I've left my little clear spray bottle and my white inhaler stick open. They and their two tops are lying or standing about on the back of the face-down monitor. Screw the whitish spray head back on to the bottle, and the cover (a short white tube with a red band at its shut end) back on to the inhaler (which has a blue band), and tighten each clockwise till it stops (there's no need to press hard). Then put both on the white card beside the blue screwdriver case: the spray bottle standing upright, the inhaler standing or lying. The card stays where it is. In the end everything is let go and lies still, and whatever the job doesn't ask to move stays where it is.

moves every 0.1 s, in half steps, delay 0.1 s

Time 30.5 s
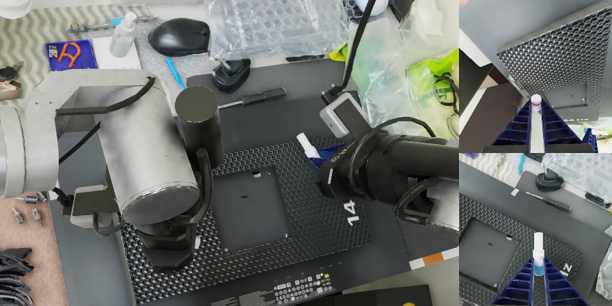C564 R593684319475587541572488569015e662600260 L546680283534593488508510599015e459601270

R437478491526474507490 L495446519490472510490
R440480489526474507490 L493450523492472509490
R443480489526472507490 L491454525492472509490
R445480492526472507490 L493458526490470510490e510484510
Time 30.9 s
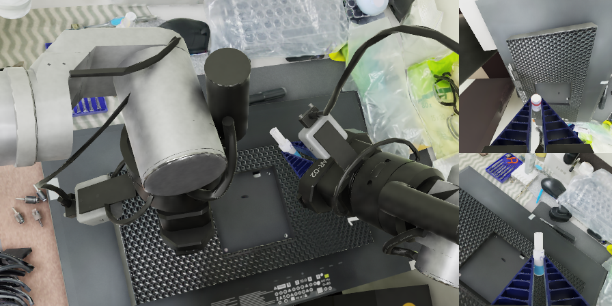C564 R580679318461576553558476578015e662604256 L545669287529595487485517597015e461595273

R448482493526474507490 L494464525490470510490e513490510
R451484490526474507490 L496468524490472510490
R454484490526474507490 L493472523490472510490
R459486494526474507490 L494476525492470509490
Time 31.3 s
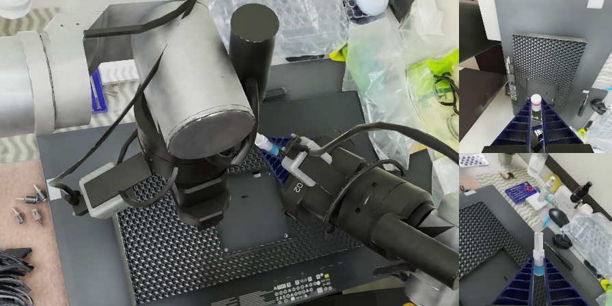C564 R568673317444559558541459582015e663608251 L542662293524596485460523589015e464591275

R463488496528476506490 L493484523490470510490
R466490496528476506490e498528471 L493488521490472510490
R468490498526474507490 L493492521490472510490
R473490501528476506490 L494494518490472510490
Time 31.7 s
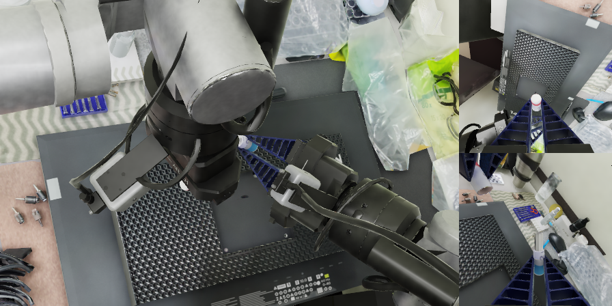C564 R560670316430544556528444578015e662613246 L541659297520597483440525576015e467589277

R476490501528476506490 L494494518490472510490
R479494499525478506490 L494496515490474510490
R491498505515488503490 L497498510495484507490
R491498502512488503490 L501498507495488504490
